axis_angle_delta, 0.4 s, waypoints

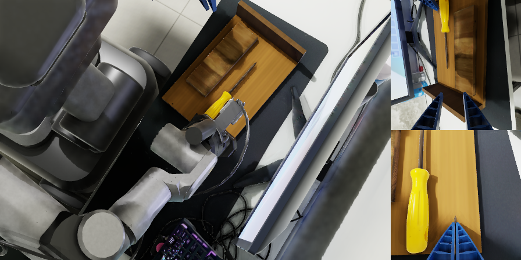R 324 103 25, 8 46 -88, 99 -17 0, 2. L 150 329 132, 69 -32 -65, -65 12 -75, 27. Camera 385 -123 1209, -10 16 -98, 85 52 0

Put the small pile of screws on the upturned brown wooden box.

right position: -0.1 0.1 0.0; rotation: 0.04 -0.66 -0.75 0.1; gripper: 2.0
left gripper: 2.8
